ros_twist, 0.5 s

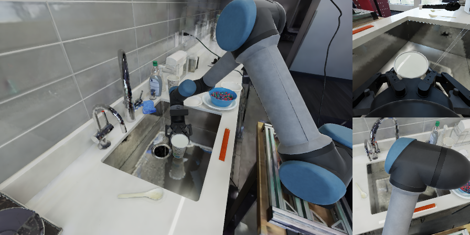R 502 -50 114, -40 68 -61, 87 50 0, 78. Camera 317 475 698, 30 -74 -60, -91 -40 4

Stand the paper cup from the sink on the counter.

twist: {linear: {x: 0.001, y: 0.001, z: -0.001}, angular: {x: 0.00, y: 0.00, z: 0.00}}
gripper: {position: 0.078}
